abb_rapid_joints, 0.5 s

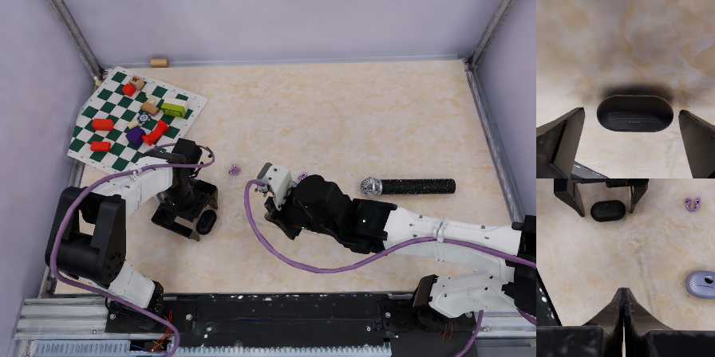R joints 64 72 48 -5 2 1, 178 37 165, 40 76 -51, 88 -48 -3, 0. L joints -16 90 51 -51 0 -82, 226 207 22, -2 1 -100, 91 -42 -2, 87. Camera -156 10 960, 47 3 -88, 0 -100 -4
T_ROB_R: MoveAbsJ [63.8,72.4,47.6,-4.7,2.5,1.4], vmax, fine, tool0;
T_ROB_R: g_MoveTo 0.0;
T_ROB_L: MoveAbsJ [-15.8,90.2,50.7,-50.9,0.0,-81.7], vmax, fine, tool0;
T_ROB_L: g_MoveTo 86.8;

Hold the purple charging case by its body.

T_ROB_L: MoveAbsJ [-26.0,97.1,70.7,-63.3,-0.2,-90.3], vmax, fine, tool0;
